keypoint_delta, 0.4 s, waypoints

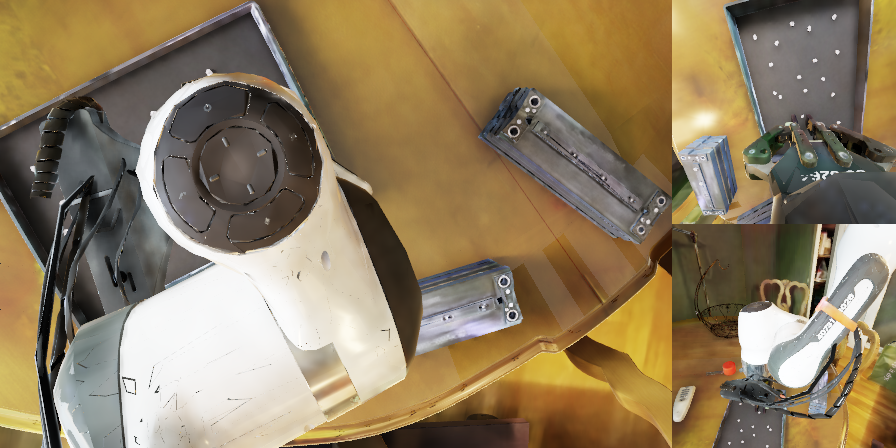R 1 648 -11, -2 100 -1, -28 1 96, 22. Camera 681, 15 98 -9, 99 -15 0

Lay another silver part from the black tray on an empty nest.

R495512503503500507507500499
